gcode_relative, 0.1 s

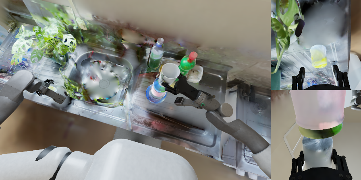R 388 -34 418, 27 95 17, -96 26 7, 62. L 237 592 211, 10 36 -93, -96 27 0, 67. Camera 141 38 923, 30 8 -95, 27 -96 0

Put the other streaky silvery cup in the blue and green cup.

T1 G91 G1 X-2.7 Y2.2 Z-0.7 A-0.3 B-0.8 C0.7 S20.1
T2 G91 G1 X0.0 Y0.0 Z0.0 A0.0 B0.0 C0.0 S68.5
